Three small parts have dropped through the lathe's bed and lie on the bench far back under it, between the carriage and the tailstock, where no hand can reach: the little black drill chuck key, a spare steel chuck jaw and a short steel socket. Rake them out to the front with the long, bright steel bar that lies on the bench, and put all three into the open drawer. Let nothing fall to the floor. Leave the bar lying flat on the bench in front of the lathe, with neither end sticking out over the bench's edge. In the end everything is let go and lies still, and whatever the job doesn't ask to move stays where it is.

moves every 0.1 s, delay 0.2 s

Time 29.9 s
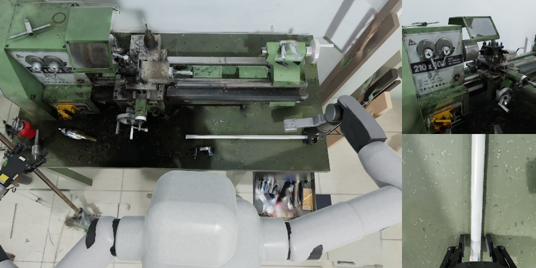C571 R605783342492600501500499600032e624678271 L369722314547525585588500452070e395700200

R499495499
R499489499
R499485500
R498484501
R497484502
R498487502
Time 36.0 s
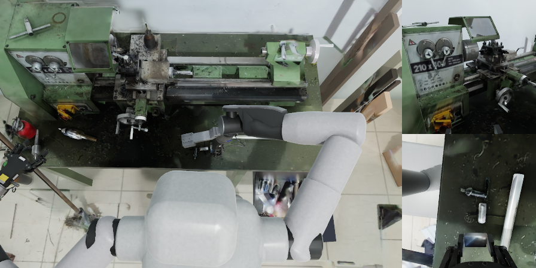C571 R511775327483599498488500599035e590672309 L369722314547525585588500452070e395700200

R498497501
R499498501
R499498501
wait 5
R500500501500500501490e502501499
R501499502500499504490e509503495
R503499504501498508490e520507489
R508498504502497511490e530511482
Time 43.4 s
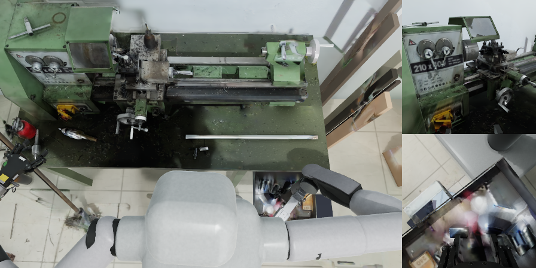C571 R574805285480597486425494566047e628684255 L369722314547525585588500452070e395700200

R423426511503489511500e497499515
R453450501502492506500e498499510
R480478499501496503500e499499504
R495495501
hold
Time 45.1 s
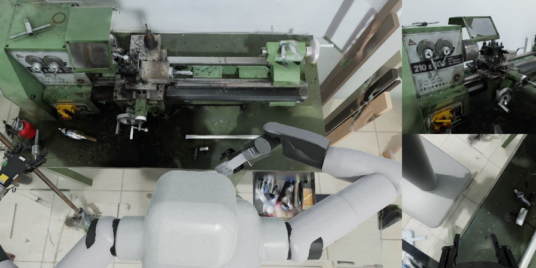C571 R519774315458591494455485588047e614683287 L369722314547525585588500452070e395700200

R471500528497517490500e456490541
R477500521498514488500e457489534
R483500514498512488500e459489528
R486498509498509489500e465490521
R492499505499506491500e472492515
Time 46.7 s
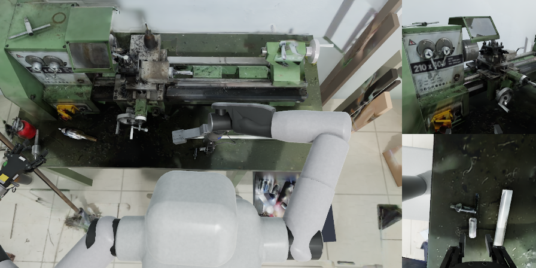C571 R503777330487599499490499600029e584678312 L369722314547525585588500452070e395700200

R498511497e489496504
R501511502
R501509501
R500506499
R500504499
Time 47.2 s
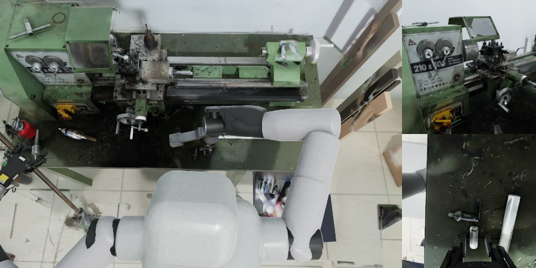C571 R503782330490599499491500600029e578678314 L369722314547525585588500452070e395700200

R500504499499500500489e495494501
R500504499499500500489e494493502
R501502500500500499475
R501501499500500500481
R500500500500500500490
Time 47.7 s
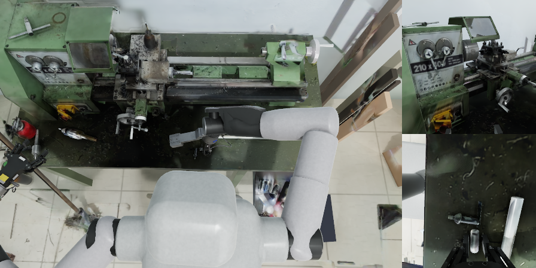C571 R502784329490599499491500600012e577677314 L369722314547525585588500452070e395700200

R500501500500500500489
R501501500500500500489
R501494500500500501490
R501488500500500502490
R501484501500500503490
R499483501500500504490
R500483501500500504490
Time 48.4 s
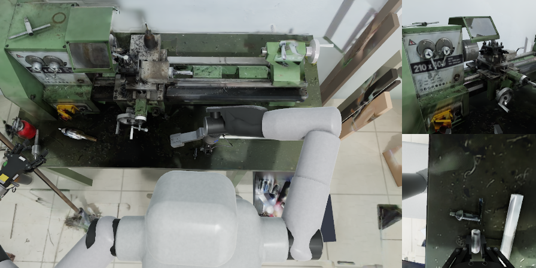C571 R503781329488599498490500600012e579675314 L369722314547525585588500452070e395700200

R500483501500500504490e507485496
R500485502e505485497
R501492503
R501497501
hold
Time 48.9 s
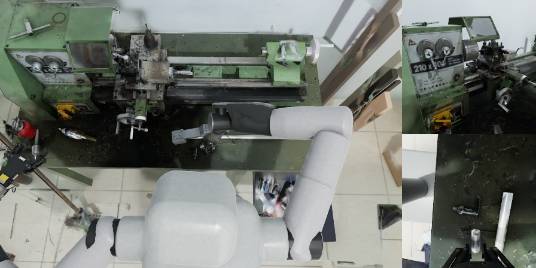C571 R503774329483599499490500600012e583671312 L369722314547525585588500452070e395700200

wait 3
R502500500e503501499
R507500501499502502490e510502496
R514500502498503503490e519503492
R523500502497504504490e527505488
R530501501497505505490e535507482
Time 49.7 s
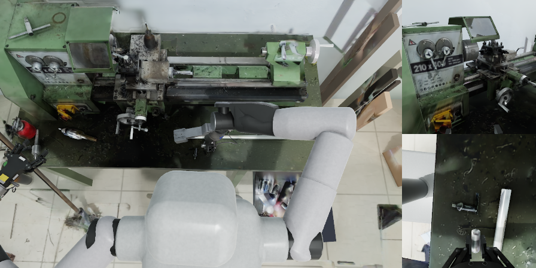C571 R506773330481598498492501600012e588671309 L369722314547525585588500452070e395700200

R537502499496506505490e541508476
R542502495496506506490e544510470
R545502492496507507490e546510462
R549503487496507507490e546511455
R550503482496507506490e544511449
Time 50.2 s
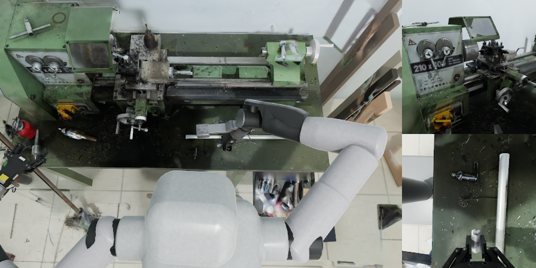C571 R524773329471595495500506600012e606674296 L369722314547525585588500452070e395700200

R550503477496508506490e540511443
R548502472496507506490e535510439
R547502468497507506490e529509435
R543502465497507505490e522508434
R539502463497506504490e515507435
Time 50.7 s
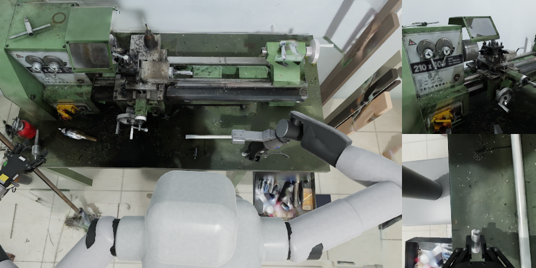C571 R548774317460592493509511599012e623679269 L369722314547525585588500452070e395700200

R534502463497505504490e509505438
R529502463498505503490e503503442
R525502464498505502490e499502447
R518499470499504502490e496503454
R515499477499503501490e495502464
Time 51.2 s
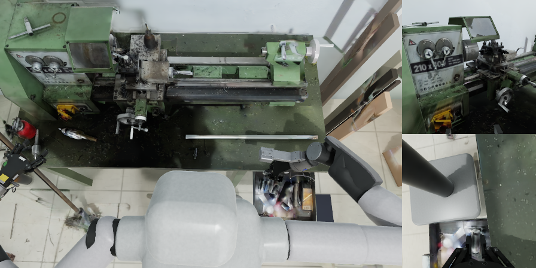C571 R564775298455589492516517597012e628681241 L369722314547525585588500452070e395700200

R510500482e495501474
R505500490e497501485
R502499496e499500493
hold
hold
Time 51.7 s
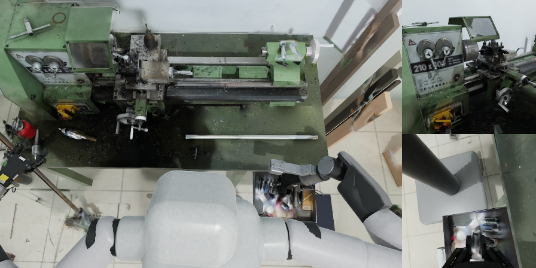C571 R568775291454588493518518597012e626682228 L369722314547525585588500452070e395700200

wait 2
R503507499500500498490e501499504
R510523497500499493490e503496514
R518544492499495486490e505495528
R523559485500491481490e506497540
R521566480501487481490e504502547
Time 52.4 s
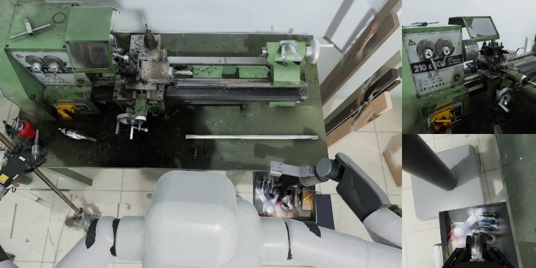C571 R573783291464593493518514597012e627682234 L369722314547525585588500452070e395700200

R515566474502483483490e501509549
R507561473504481486490e497516547
R497551472505481491490e495520540
R492538476504484495490e494519530
R492524483502490498490e495515518
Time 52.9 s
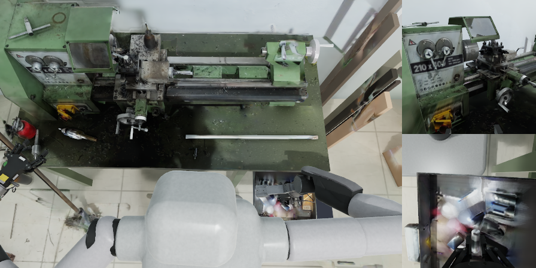C571 R580813283493600498493501600012e628684253 L369722314547525585588500452070e395700200

R496511490500495499490e498508508
R499503497
hold
hold
hold
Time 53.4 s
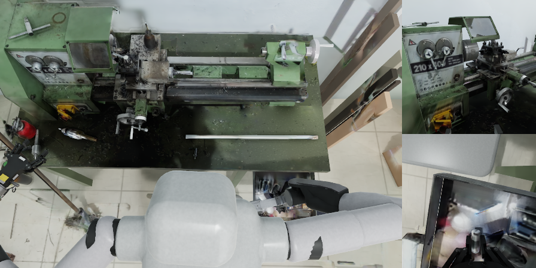C571 R578819279495600499484500599012e627689259 L369722314547525585588500452070e395700200

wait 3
R500500500500500500519
R500500500500500500519
R500500500500500500516
hold
hold
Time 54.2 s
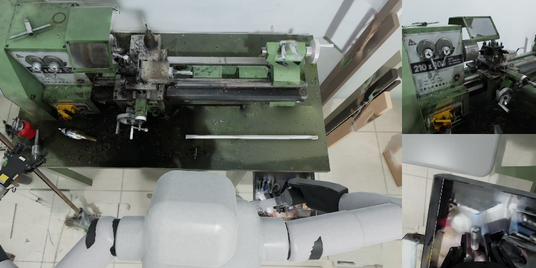C571 R578819279495600499483500599029e627689259 L369722314547525585588500452070e395700200

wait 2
R500494500
R500488500
R500487502
R501493503
R501498502
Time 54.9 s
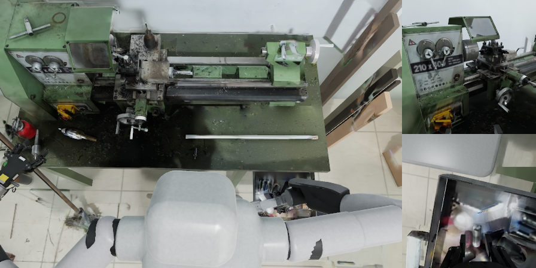C571 R578816278495600499483500599029e627688257 L369722314547525585588500452070e395700200

hold
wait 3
R500496504499502500500e500499499
R497488510496507500500e500498500
R491476518493513501500e500497500
R482462524490516503500e500496501
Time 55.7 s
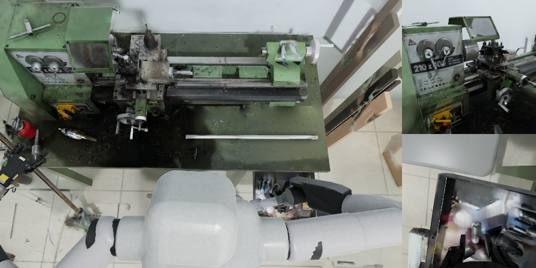C571 R578814279495600496488504599029e627686256 L369722314547525585588500452070e395700200

R471449524487517507500e500495500
R461437522486516511500e500495500
R457430517486514513500e500494500
R458430511487510513500e500495500
R466440507491506512500e500496499
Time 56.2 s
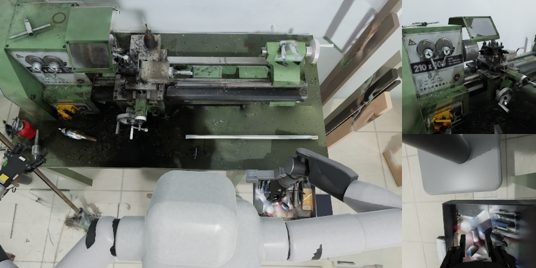C571 R562787285477593472514532594029e627684256 L369722314547525585588500452070e395700200

R478461504495503508500e500498499
R492484502498501503500e500499499
R498496501
hold
hold
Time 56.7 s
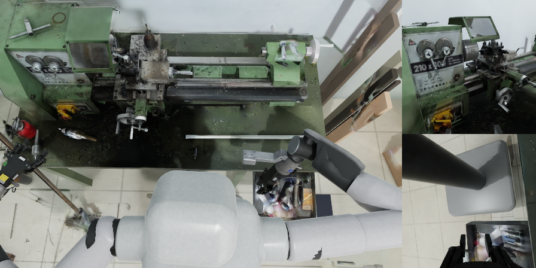C571 R553770287464587465515542590029e628683257 L369722314547525585588500452070e395700200

hold
R498501501500499500500e500501503
R493503507502495502500e498503511
R487504516505490504500e495504522
R480506524507485505500e491506533
R474506530510480505500e486507544
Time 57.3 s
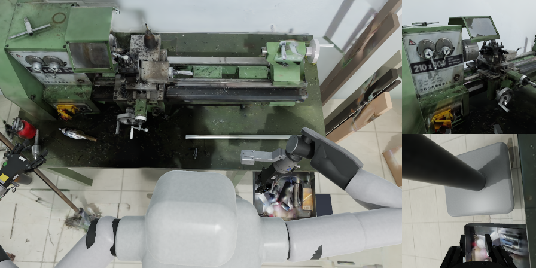C571 R550771290464587466507539592029e626684262 L369722314547525585588500452070e395700200

R467506533511475506500e480506551
R461506535511471507500e472504557
R456505535512469506500e464501559
R453504533513467505500e457498558
R451502530513464504500e450494556
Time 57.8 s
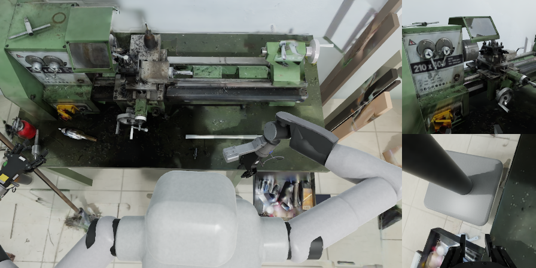C571 R533774307469590468462519590029e615686285 L369722314547525585588500452070e395700200

R451501527512464503500e444491551
R451500524512464502500e441488545
R454499520512465500500e439486537
R458498516511467498500e440486529
R463497514510469497500e443486522
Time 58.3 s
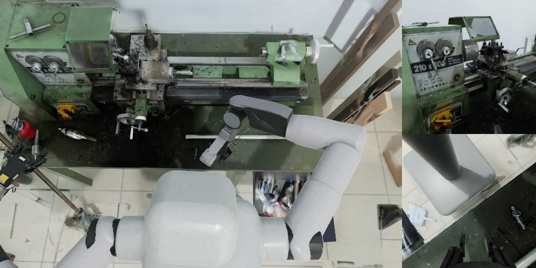C571 R509775320483595472414500552029e590683308 L369722314547525585588500452070e395700200

R468497511509473497500e450487515
R474498508507478497500e458488509
R482498506505484498500e469491505
R490499505504491498500e482494502
R497500503502497499500e492497501
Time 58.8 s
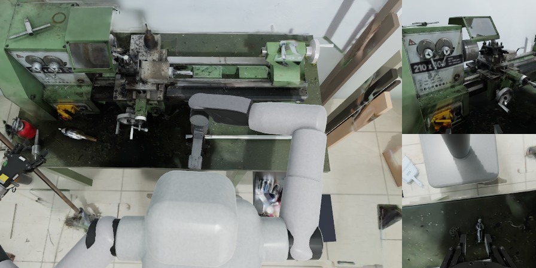C571 R495774324497598481400499510029e569677317 L369722314547525585588500452070e395700200

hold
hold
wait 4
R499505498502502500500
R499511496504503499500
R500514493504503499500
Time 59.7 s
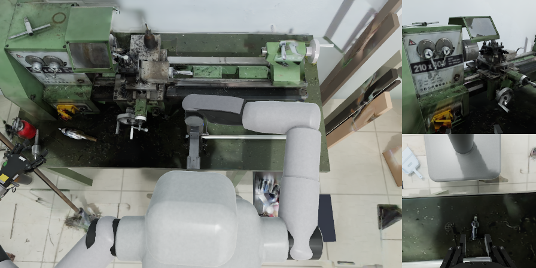C571 R493774326498599484400500509029e565676317 L369722314547525585588500452070e395700200

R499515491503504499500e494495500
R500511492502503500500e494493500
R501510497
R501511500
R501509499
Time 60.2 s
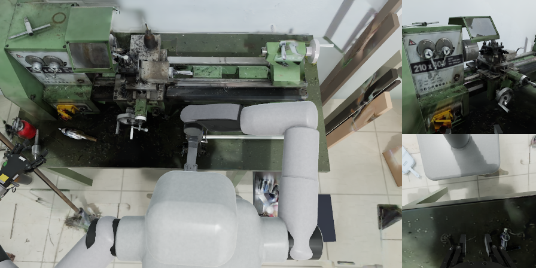C571 R493780323498599490401499514029e563675317 L369722314547525585588500452070e395700200

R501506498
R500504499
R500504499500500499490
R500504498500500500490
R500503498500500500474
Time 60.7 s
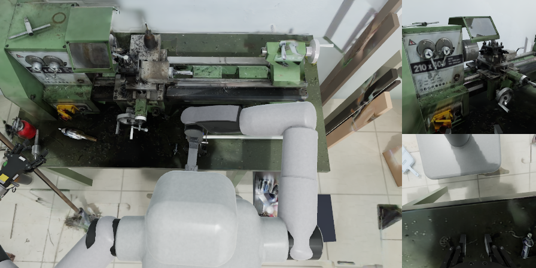C571 R493783323498599490401500514027e563676317 L369722314547525585588500452070e395700200

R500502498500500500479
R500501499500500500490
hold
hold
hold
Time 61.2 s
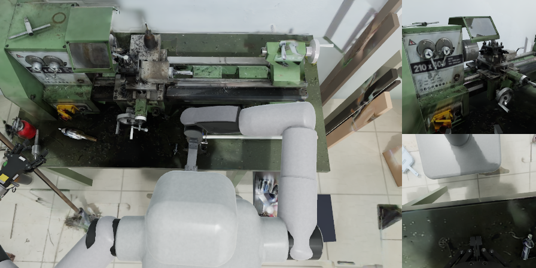C571 R493783323498599490401500514000e562676317 L369722314547525585588500452070e395700200

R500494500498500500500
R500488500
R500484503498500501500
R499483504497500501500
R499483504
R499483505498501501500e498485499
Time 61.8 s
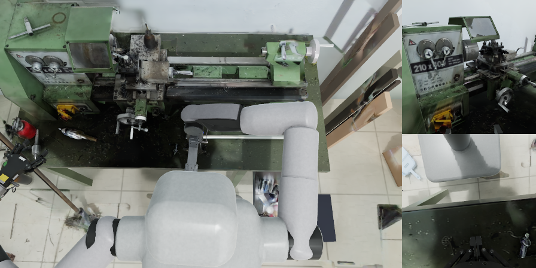C571 R494779322498599485401500513000e563675317 L369722314547525585588500452070e395700200

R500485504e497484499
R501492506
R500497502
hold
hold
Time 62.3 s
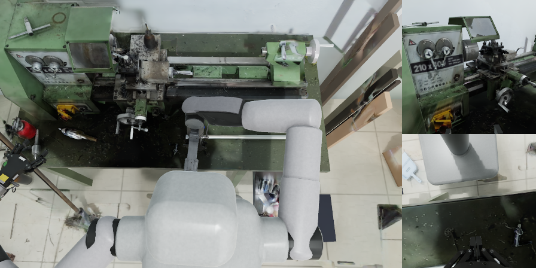C571 R493774323497599483401500514000e562671317 L369722314547525585588500452070e395700200

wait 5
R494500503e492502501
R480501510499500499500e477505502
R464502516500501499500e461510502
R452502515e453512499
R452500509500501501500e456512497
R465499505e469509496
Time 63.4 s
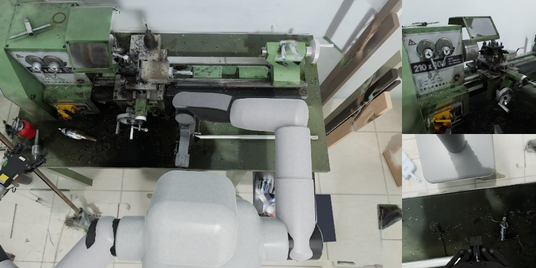C571 R482774329498599483401501516000e553672317 L369722314547525585588500452070e395700200

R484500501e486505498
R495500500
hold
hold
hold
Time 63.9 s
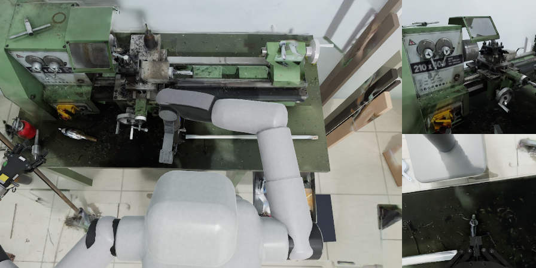C571 R473774331498599484401500516000e543675316 L369722314547525585588500452070e395700200

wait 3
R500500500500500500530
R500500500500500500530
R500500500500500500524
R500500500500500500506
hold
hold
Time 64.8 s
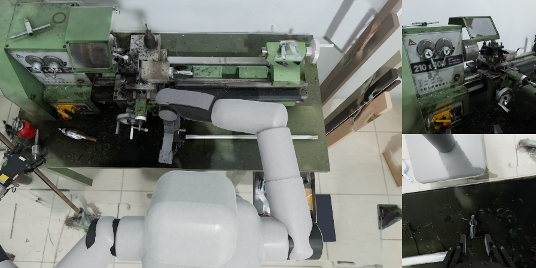C571 R473774330497599483401500516030e543675316 L369722314547525585588500452070e395700200

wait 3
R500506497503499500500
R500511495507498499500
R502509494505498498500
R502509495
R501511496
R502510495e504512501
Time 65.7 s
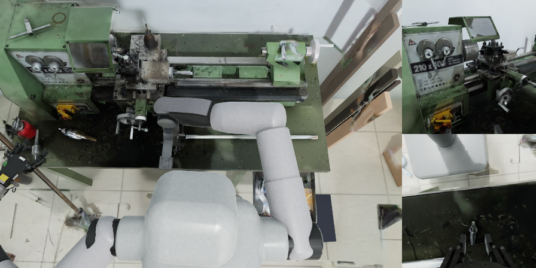C571 R473777329498599489401500514030e543676316 L369722314547525585588500452070e395700200

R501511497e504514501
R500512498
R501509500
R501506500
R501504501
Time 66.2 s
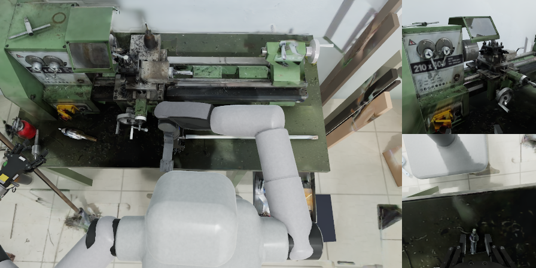C571 R473782327499599489401500514030e543680317 L369722314547525585588500452070e395700200

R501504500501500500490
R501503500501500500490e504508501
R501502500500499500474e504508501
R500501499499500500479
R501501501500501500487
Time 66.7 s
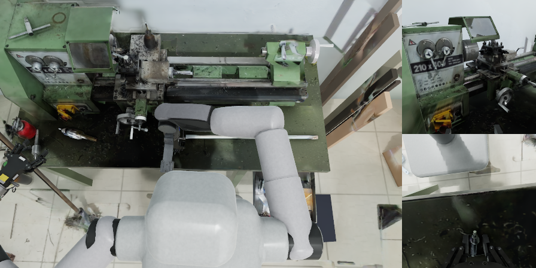C571 R473783327499599490401500513014e543681317 L369722314547525585588500452070e395700200

R501501501500501500487
R501501500500500500487
R501495500499500500490
R501488501497500500490
R500484502
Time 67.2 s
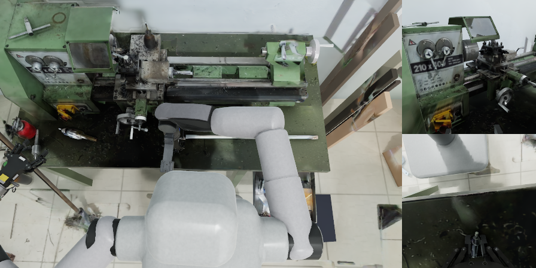C571 R473783327499599489401500514014e544682317 L369722314547525585588500452070e395700200

R499483505498501501490
R500483504498500501490
R500483505498500501490
R500485504
R500492504
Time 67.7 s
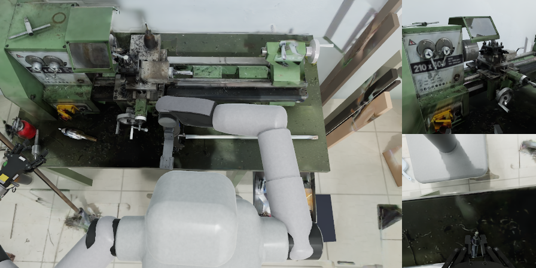C571 R473776327498599483401500513014e545680317 L369722314547525585588500452070e395700200

R500496503
R500498501
R500498501
R500498501
R500498502
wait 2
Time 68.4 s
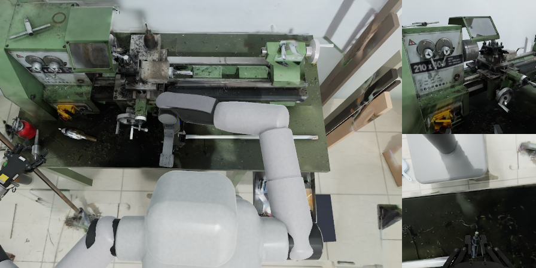C571 R473774328498599483401500514014e546679317 L369722314547525585588500452070e395700200

hold
R502500501499500500490e502501500
R508501501498501500490e508503501
R516502502497502501490e518504502
R525503501497502502490e528506503
R532504502496502502490e536508502
R539504501495502503490e543510500
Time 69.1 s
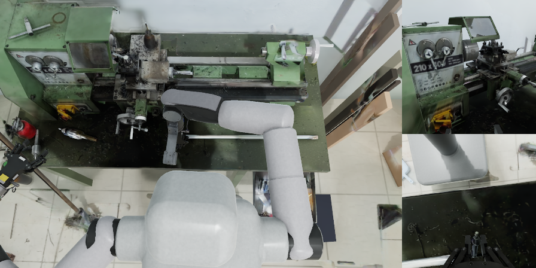C571 R479774329496598481401499515014e553680317 L369722314547525585588500452070e395700200

R545504499495503503490e550511496
R550504497495504503490e555512492
R554504495495504504490e559512486
R558503492496504504490e562512480
R560502489497505504490e563511473
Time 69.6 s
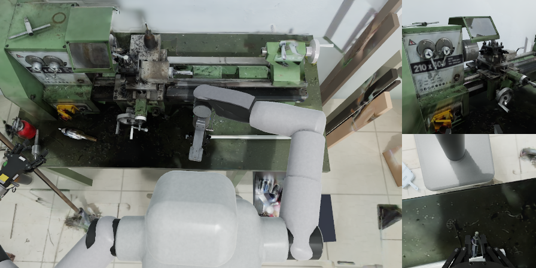C571 R501775328490596474402495520014e577684313 L369722314547525585588500452070e395700200

R560501485498505504490e562509466
R561500483498505503490e559507460
R561499480499505502490e555505454
R559498478501505502490e551503449
R557497475501505501490e545500446
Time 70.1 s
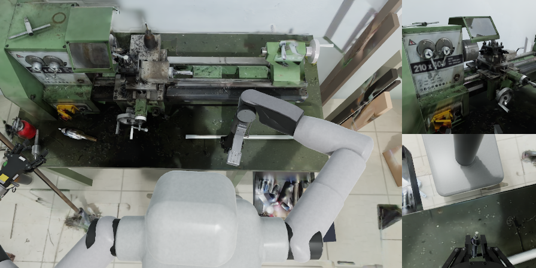C571 R531774322483595473404490527014e605687297 L369722314547525585588500452070e395700200

R554496473502505500490e538497445
R550496472502505499490e532494445
R545495472502504498490e525493447
R541494474502503497490e519492451
R535494475502503497490e514491455
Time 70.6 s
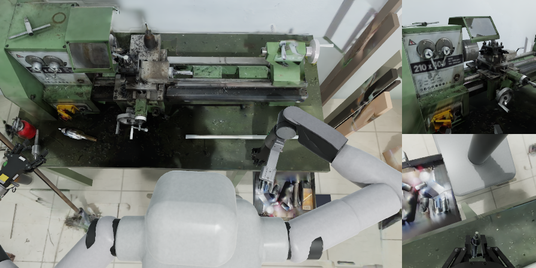C571 R557772310482596479406489534014e623686271 L369722314547525585588500452070e395700200

R529495478502503497490e510491461
R523496481501502497490e506492469
R517497485e504494477
R510498491501500499490e502496486
R504500496e501498494
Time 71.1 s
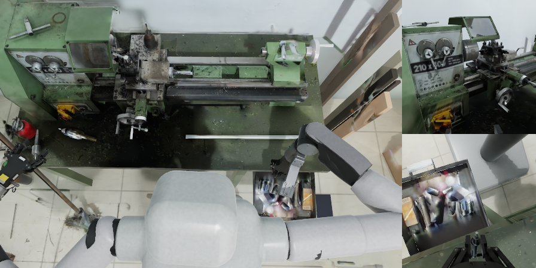C571 R571769300485597482407493537014e628682254 L369722314547525585588500452070e395700200

R500501498
hold
hold
hold
R498507497498502500490e500501503
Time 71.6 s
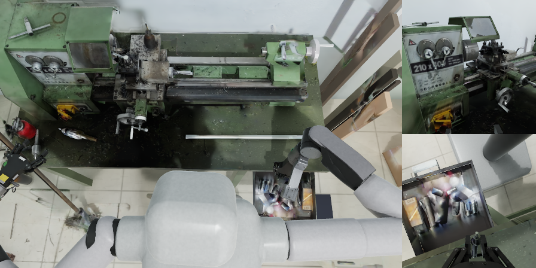C571 R572769299486598483407493536014e628682252 L369722314547525585588500452070e395700200

R495525492496507500490e499505507
R492550484495513499490e498510512
R491571471493516498490e497515515
R493582460494516498490e496520516
R498583453496514497490e495523513
R502575449498510496490e495524510
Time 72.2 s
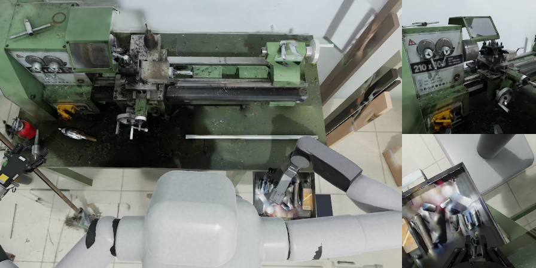C571 R568794293483597483418496557014e627687256 L369722314547525585588500452070e395700200

R502559453499505496490e495522507
R501536466499502498490e496515504
R499515482e498507501
R500504494
R500501498
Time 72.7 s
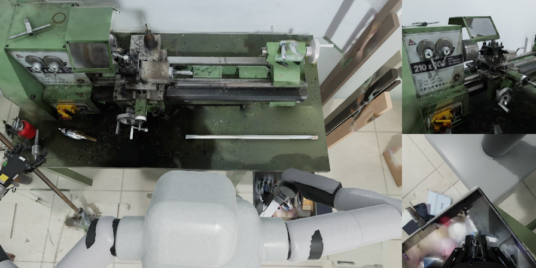C571 R569819277486598485424499565014e626694259 L369722314547525585588500452070e395700200

hold
hold
R500501500500500500517
R500501500500500500517
R499500500500500500515
hold
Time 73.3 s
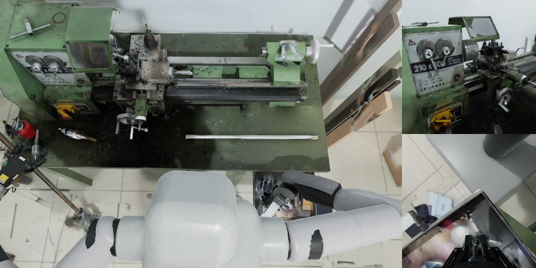C571 R569819276486598484424500565027e625695259 L369722314547525585588500452070e395700200

hold
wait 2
R500494500
R500488500
R501488501
R501493502
